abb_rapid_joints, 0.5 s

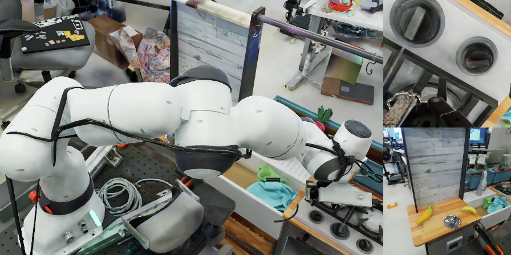R joints -61 69 28 -74 -35 136 -58, 552 -459 78, 2 2 -100, -57 82 0, 58. Camera -215 -586 1061, 54 47 -70, 66 -75 0
MoveAbsJ [-61.1,69.1,28.1,-74.3,-35.1,135.6,-58.2], vmax, fine, tool0;
g_MoveTo 58.1;

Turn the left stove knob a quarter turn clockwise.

MoveAbsJ [-60.5,69.8,25.9,-75.5,-36.2,137.2,-57.7], vmax, fine, tool0;
g_MoveTo 57.9;
